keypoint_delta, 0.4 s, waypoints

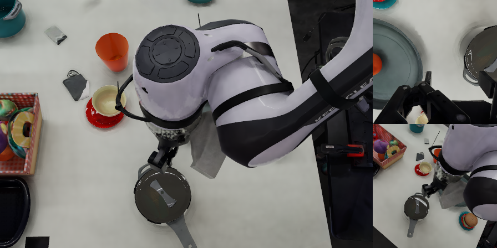R -19 683 219, 1 100 2, -48 2 -88, 72. Camera 831, 0 93 36, 100 0 0

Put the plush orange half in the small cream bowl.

R544509604452501517546498476
